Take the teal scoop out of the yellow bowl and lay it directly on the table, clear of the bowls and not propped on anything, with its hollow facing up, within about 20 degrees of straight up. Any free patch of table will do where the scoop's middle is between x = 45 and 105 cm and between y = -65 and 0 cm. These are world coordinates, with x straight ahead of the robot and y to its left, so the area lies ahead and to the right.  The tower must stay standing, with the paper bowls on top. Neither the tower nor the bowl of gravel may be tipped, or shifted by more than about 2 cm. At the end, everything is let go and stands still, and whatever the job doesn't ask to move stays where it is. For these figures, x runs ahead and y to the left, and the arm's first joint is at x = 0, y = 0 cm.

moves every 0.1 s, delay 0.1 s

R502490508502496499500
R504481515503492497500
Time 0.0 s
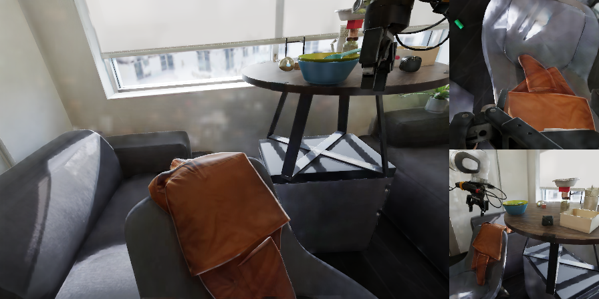C529 R571536363489596475428475436088e631433280

R509465531506485495500
R513453543508480493500
R515448556509476491500
R517449564509474490500
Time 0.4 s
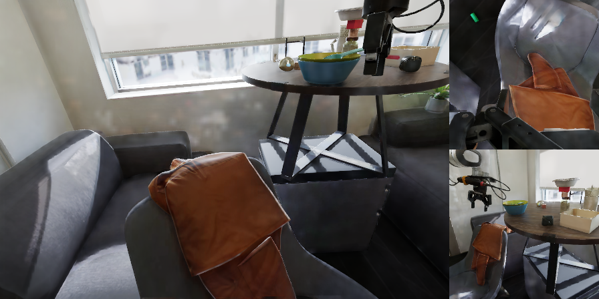C529 R574528371495598481436483425088e630433281

R519456571509473489500
R520462575509473489500
R521468579509473488500
R522472581509472488500
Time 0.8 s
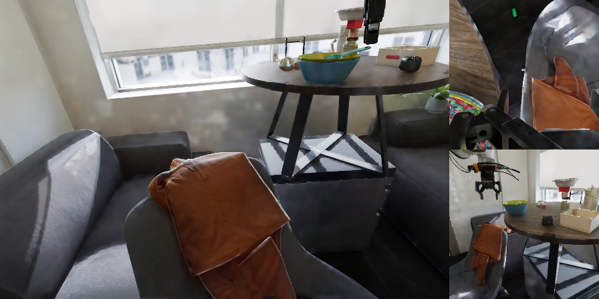C529 R579514389508600494456498410088e626434287

R521476582509471488500
R521479583509471488500
R517484578510473489495
R515488574510474490495
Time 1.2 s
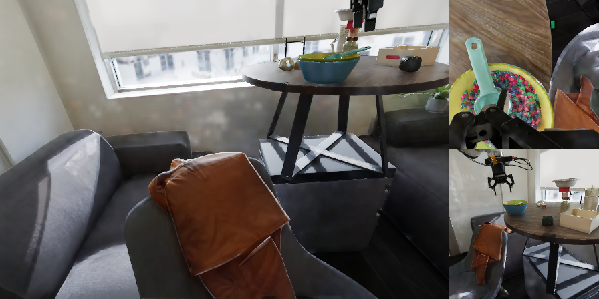C529 R586508411518598508483511402088e621436296

R510493559508478491495
R508494547507482493500
R505495531504488495500
R503495520503493497500
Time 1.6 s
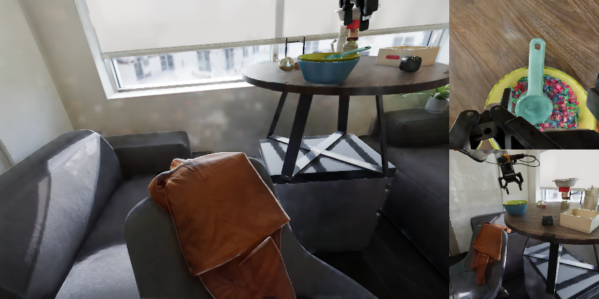C529 R589507426523595519504519402083e619438302

R502494512502496498500
R501494510502497499500
R502495509
R502495508
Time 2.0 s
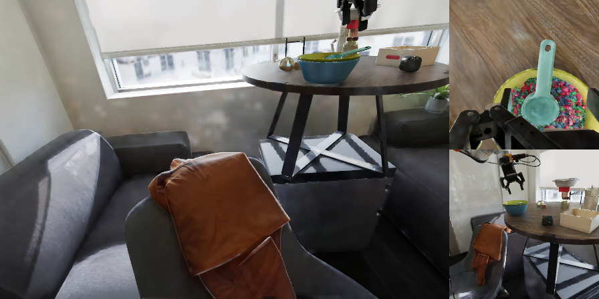C529 R589507428523595521508520402083e618439303

R502497507
R501498505
R500500503
hold
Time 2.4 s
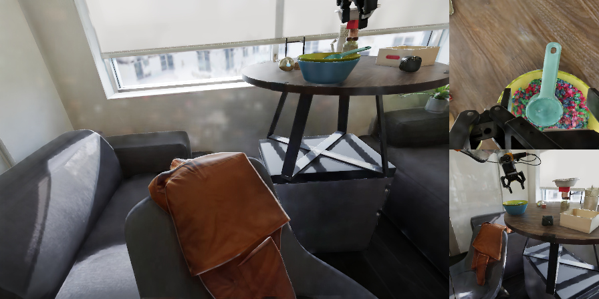C529 R590505430523595523509521403083e618439303

hold
hold
hold
hold
R511508500500505500482
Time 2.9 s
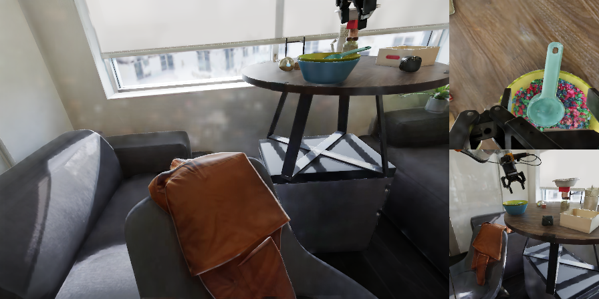C529 R590506430523594523510521403083e618439304

R522516500500509500482
R529529500500513500467
R531539499500515500478
R521533497500512500482
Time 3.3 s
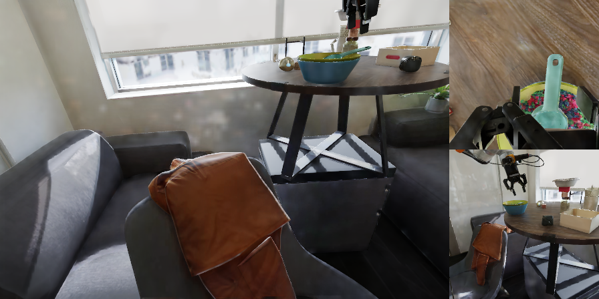C529 R595509432525594521503521402061e618439305

R514532495500509500489
R509529495501506500500
R506525494501504501500
R505521494501503501500
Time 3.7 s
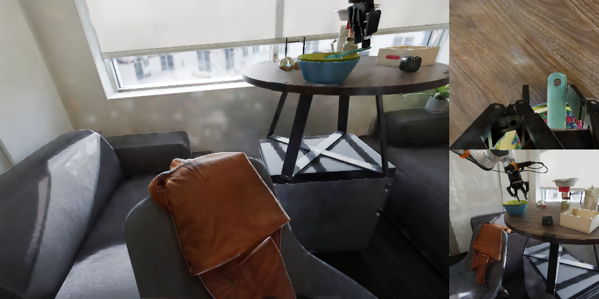C529 R600518432527594519497520402046e618440307

R503515494501503501500
R502509494501503501500
R501506493
R501505493
